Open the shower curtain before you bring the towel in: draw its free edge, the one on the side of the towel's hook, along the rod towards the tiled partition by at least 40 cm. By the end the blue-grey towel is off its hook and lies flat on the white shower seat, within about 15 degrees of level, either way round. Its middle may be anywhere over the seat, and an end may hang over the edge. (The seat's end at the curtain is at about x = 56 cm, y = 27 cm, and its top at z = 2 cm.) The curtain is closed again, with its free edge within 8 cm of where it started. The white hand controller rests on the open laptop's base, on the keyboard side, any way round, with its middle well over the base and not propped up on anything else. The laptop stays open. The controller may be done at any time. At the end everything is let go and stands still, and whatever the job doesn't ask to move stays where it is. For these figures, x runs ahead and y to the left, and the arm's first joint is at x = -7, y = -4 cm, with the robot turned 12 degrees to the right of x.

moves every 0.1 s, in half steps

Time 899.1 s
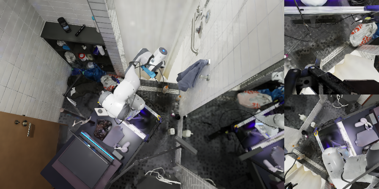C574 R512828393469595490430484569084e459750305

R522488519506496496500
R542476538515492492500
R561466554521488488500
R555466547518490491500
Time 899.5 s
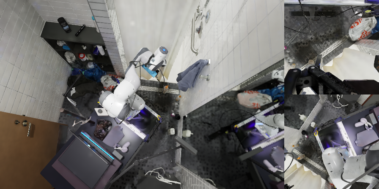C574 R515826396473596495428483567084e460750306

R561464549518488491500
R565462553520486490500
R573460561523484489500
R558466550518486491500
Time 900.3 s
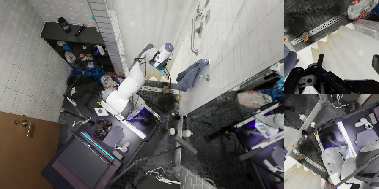C574 R533816412484598514419479554079e466747311

R558464555518486491500
R563462559520486490500
R568458566523484489500
R555466555519486493500
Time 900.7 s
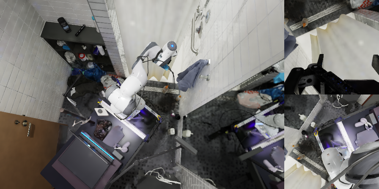C574 R542811419489597522414480548079e470746313

R556464558520486494500
R561462563522486491500
R566458570525484490500
R553464556520486492500
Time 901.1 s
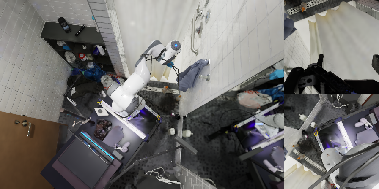C574 R550806426493595531411480541079e473744317

R556464558521486492495
R561462563522486491495
R569456569525484490500
R556464558520488492500
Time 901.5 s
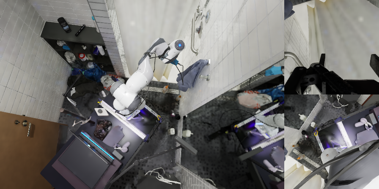C574 R558801433495591541408480533074e478743320

R558464559520486492500
R563462563523486489500
R570456571526484488500
R557466556520486490500
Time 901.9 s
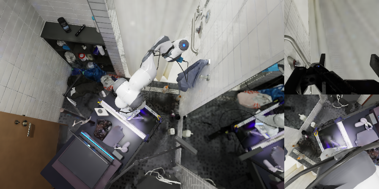C574 R566797441497587550405482526074e482743324

R560464560519486489500
R565462564521486488500
R570456571524486487500
R561464558519488489500
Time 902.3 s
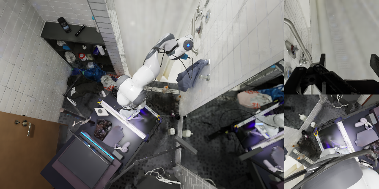C574 R573792447498582557403484520074e486742329

R563464559519488487495
R566460565522486486495
R573456570525484485500
R563464559519488487500
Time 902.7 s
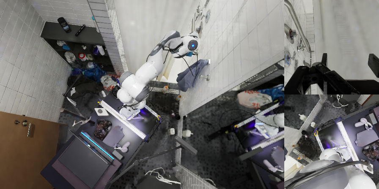C574 R582787456499575566402487512069e491742336

R565468564518488486500
R565468573519488487500
R569466582520488485500
R557474565515490487500
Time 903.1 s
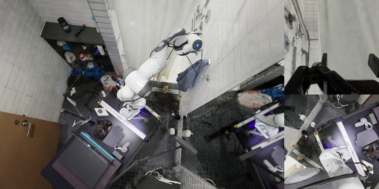C574 R590783464499568573401491506069e495744344

R554482572512490488495
R552484581514490489495
R553484588514490489500
R553494597514492489500
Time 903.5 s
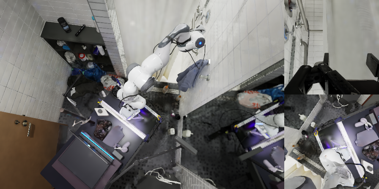C574 R595782473499564577400494503063e499746351

R549500597511492490500
R545504591509494491500
R540502570506494492500
R531502561503496493494
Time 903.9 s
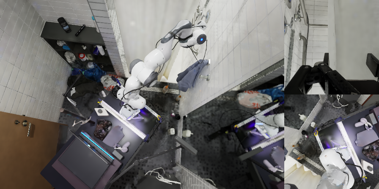C574 R599784486498560580400497500063e505750362

R526500552503496495494
R520498547504498495500
R517498544
R516500536
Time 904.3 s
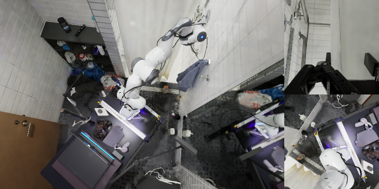C574 R601785491498560580400498499057e507753367

R516498532
R517498530
R517496530
R517498530
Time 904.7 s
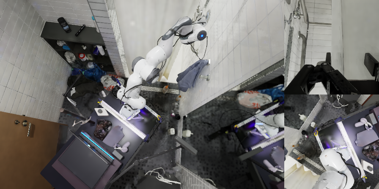C574 R601786494498560580400499499057e508754369

R515496525
R513496519503500499460
R513494515503500499460
R512492512503500499460
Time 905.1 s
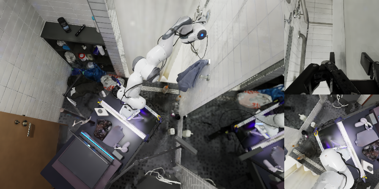C574 R602786496498560580400499498041e509756371

R511492510503500499460
R509492509502500501463
R505494507502500501472
R504496506502500501481
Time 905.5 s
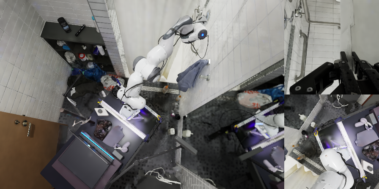C574 R604786497499559580400500499007e510756371

R497496505502500501490
R494496504
R496496500
R496496500
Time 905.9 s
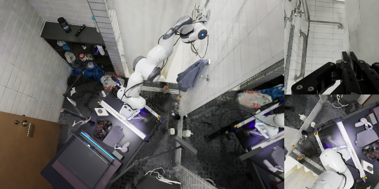C574 R603786497499559581400500499005e510757372

R496496498
R496496498
R496496498
R496496498
R496498498
R496498498
R496498498
R498498499
R499498497
R499498497
R499498497
R499498497
R499498497
R499498497
R499498497
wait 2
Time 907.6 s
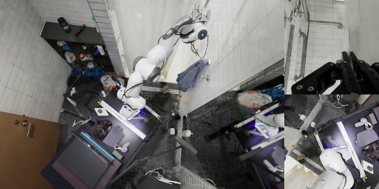C574 R603786497499559581400499499005e510756371

hold
hold
R472498513500494500496
R442498523500488500496
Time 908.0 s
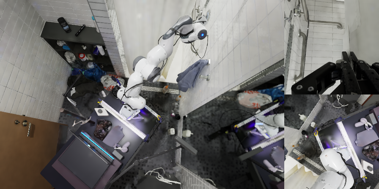C574 R602786498498559581400499498005e510756371

R418498532500484500496
R427500527501484498496
R423502525501484498496
R423504523499482497496
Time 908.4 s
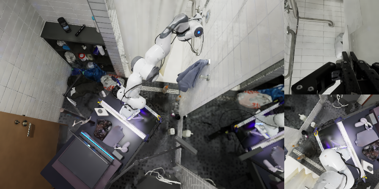C574 R590785503492558581400498491005e507755371

R416506526500480496496
R432506521500484496496
R428506521500482496496
R425506522500482496496
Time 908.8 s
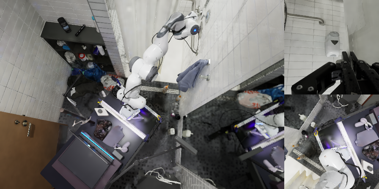C574 R580785506486557581401498485005e505753370

R415506526500482496496
R431506520499484497496
R428506521499484497496
R426506520499484497496
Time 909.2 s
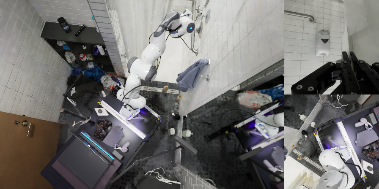C574 R568784510480557580403498477005e502752369

R416508522499482497496
R431508518497486496496
R428508516497486496496
R425508517497486496496
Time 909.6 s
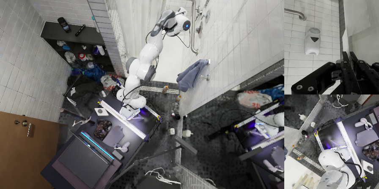C574 R555784514473556578405498469005e500751369

R418508518497484496496
R433508515497488496496
R432508516497488496496
R428508516497486496496
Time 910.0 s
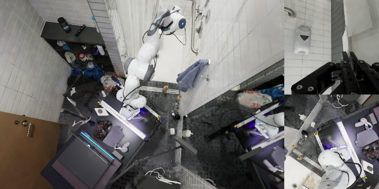C574 R543784517468556576407498462005e498751368

R418508518497484496496
R435508515497488496496
R433508515497486496496
R430508515497484496496
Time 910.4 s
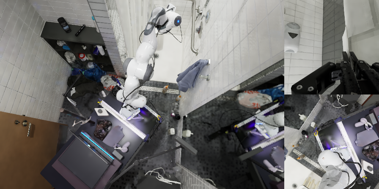C574 R531784520463556574410499456005e496750368

R421508517497482496496
R436508514496484498496
R432508512496482498496
R428508512496480498496
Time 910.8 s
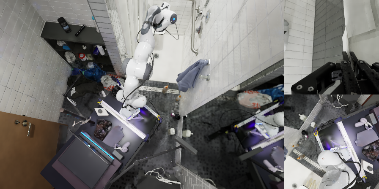C574 R521784522459556572413500450005e494750369

R421508513496478498496
R432506512496480498496
R441504512496482498496
R453504511496484498496
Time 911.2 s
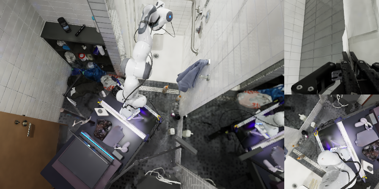C574 R509785523453557567418500443005e493750369

R459502511498486499496
R466502510498488499496
R472502511498490499496
R479502512498490499496
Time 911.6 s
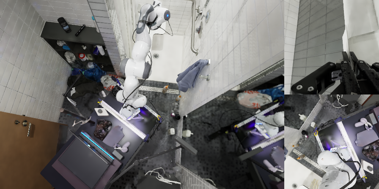C574 R501785524449557565421500439005e492750370

R484502510498490499496
R488502512498492499496
R488502512498492499496
R487502514498492499496
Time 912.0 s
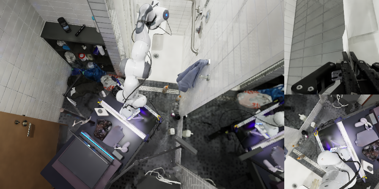C574 R498785524448557564422500437005e491750370

R491502514498492499496
R498502513498494499532
R505502513498494499532
R507502512498496499530
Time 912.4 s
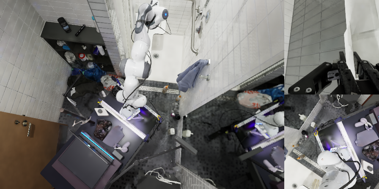C574 R496784524447556563423500436019e491750370

R510510511496496498522
R513516511496496500513
R513520511
R515518510
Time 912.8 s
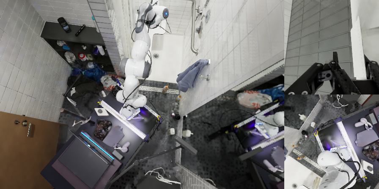C574 R496784525446556562424499435036e492751371

R513512506
R507504503
hold
R502498496
